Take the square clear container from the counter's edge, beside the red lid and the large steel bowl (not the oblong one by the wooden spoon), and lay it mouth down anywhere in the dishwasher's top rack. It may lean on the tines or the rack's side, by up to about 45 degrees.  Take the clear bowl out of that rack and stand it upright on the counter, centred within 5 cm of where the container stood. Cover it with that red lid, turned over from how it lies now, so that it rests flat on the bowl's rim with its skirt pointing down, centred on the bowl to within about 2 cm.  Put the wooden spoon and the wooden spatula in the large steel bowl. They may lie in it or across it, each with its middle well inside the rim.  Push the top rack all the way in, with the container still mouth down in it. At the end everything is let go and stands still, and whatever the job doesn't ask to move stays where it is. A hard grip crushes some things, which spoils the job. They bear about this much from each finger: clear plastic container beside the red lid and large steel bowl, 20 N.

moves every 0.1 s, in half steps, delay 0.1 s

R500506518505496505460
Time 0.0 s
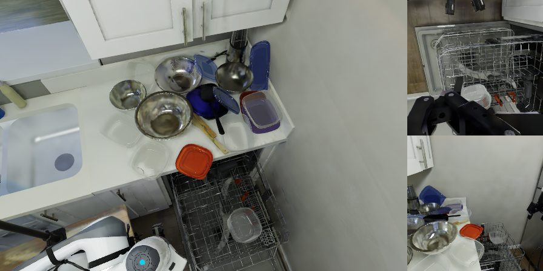C562 R470742269501599517476484596087e359676210

R498510536513492508460
R496520570526484515460
R496530598536476520460
R497540629547468528463
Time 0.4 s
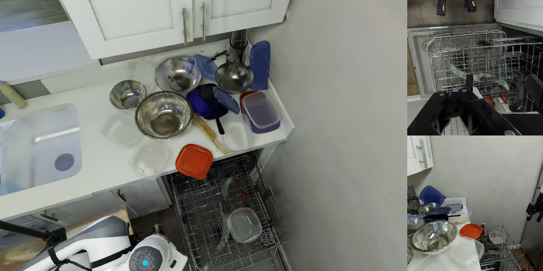C562 R469743274497597523474477594061e363674209

R498548651552464534473
R501554663558460537482
R504556668558460539491
R510554668558460539500
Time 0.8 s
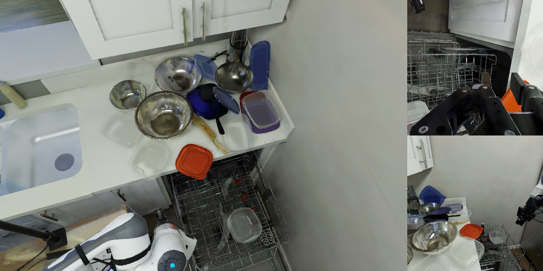C562 R466749295477585547465448578029e380665207

R516552669556460537500
R524550656551462532500
R527550644545466527500
R527540616536470520500
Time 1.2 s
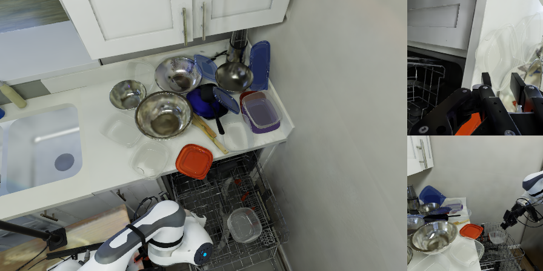C562 R463756318452562563466421551029e407656218

R525532594530476516500
R523516561519484508500
R520504537513490506500
R516492520510494503500
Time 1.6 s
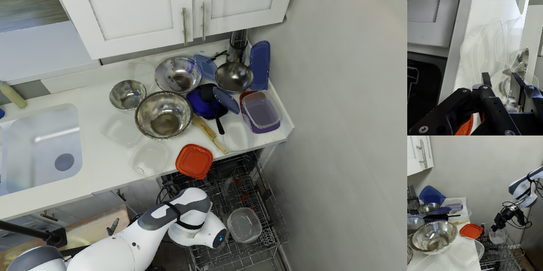C562 R465762330441550564468413538029e423655236

R513484512508496501500
R509482509506498501500
R507484509506498501500
R505490507
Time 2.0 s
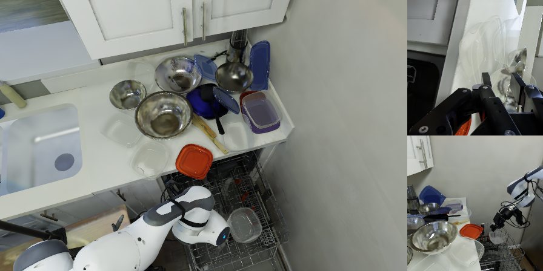C562 R466762332440548564468412536029e425656239

R502496504
hold
R500504502
hold
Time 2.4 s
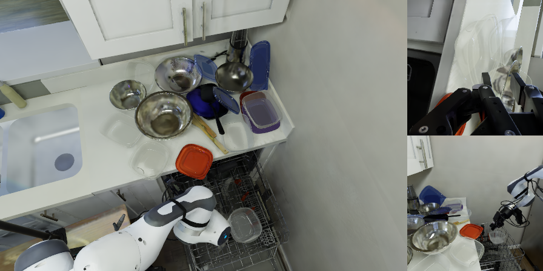C562 R466760332440547565468412534029e426656239

hold
hold
hold
hold
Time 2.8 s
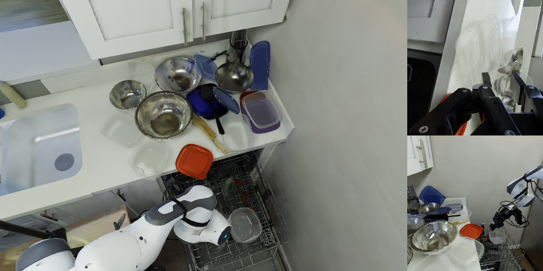C562 R466761332439547564468412534029e426656241

hold
R496516502509500507500
R491532505516500516500
R487556509525500525500
R485578508531500530500
R487590509532500532500
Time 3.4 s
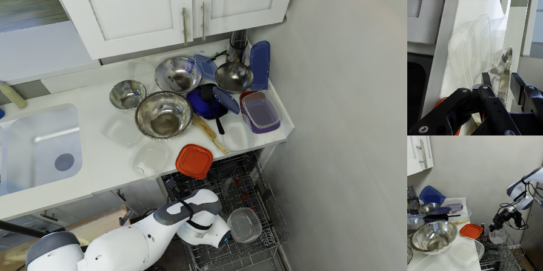C562 R464763334436535568475407525029e431658246

R489594509534500534500
R495586511530500532500
R495578511529498530500
R489558521521498523500
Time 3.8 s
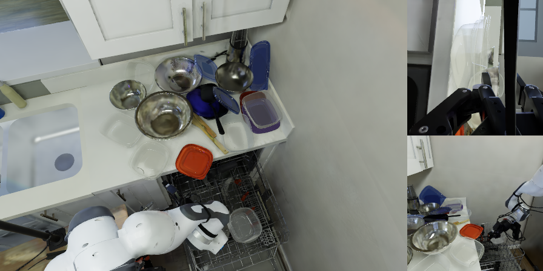C562 R461774335433513573491401509029e443667261

R483540526516498516500
R476520533511498509500
R472504535505498505500
R472494535
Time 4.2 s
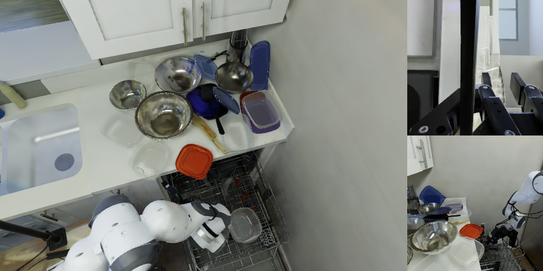C562 R459782338432501573499400501029e451676271

R472490529
R475494525
R478496516
R480498514
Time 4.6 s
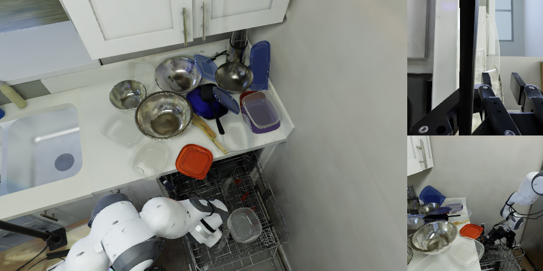C562 R456781343432499573500400498029e451677272

R480500514
R480502516
R478502516
R478502514
